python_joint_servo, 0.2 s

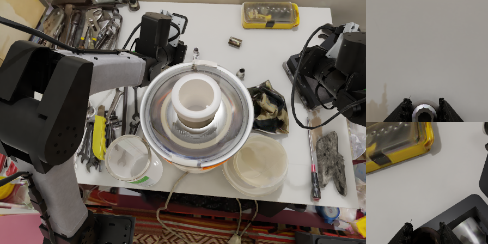R joints 14 108 52 23 4 28, 479 -204 67, 83 12 -55, -10 -93 -35, 21. L joints -17 123 69 13 0 1, 516 148 22, 72 -23 -65, -31 -95 0, 22. Camera 86 67 600, 32 7 -94, 9 -100 -4
right.servo_j([0.252, 1.884, 0.908, 0.398, 0.074, 0.495])
right.gripper.move(0.021)
left.servo_j([-0.301, 2.138, 1.211, 0.219, -0.001, 0.013])
left.gripper.move(0.022)

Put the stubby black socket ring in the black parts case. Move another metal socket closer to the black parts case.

right.servo_j([0.251, 1.939, 0.899, 0.436, 0.096, 0.495])
right.gripper.move(0.015)
left.servo_j([-0.301, 2.139, 1.209, 0.224, -0.001, 0.013])
left.gripper.move(0.015)
